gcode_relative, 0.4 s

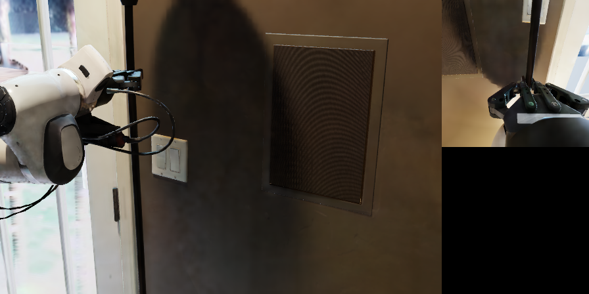R 370 477 1433, 70 71 3, -71 70 0, 18. Camera 186 -543 1591, 33 90 -29, 94 -34 0

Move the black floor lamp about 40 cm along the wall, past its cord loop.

G91 G1 X0.9 Y1.2 Z0.1 A0.1 B0.1 C0.2 S0.1
